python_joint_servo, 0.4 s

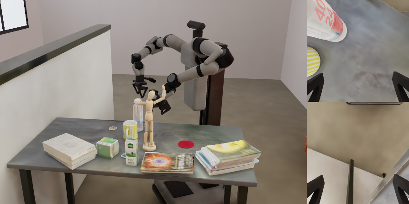R joints -30 78 -39 -136 -36 -46 -73, 304 -174 135, 0 3 -100, -1 100 3, 89. L joints -47 86 -69 -136 19 27 -33, 324 165 126, 15 -41 -90, -99 -13 -10, 89. Camera 921 1758 819, -32 -88 -34, -94 35 0
right.servo_j([-0.529, 1.363, -0.682, -2.373, -0.637, -0.809, -1.274])
right.gripper.move(0.089)
left.servo_j([-0.815, 1.501, -1.197, -2.377, 0.328, 0.466, -0.582])
left.gripper.move(0.089)

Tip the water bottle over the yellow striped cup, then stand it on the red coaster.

left.servo_j([-0.666, 1.584, -1.200, -2.291, 0.551, 0.041, -0.321])
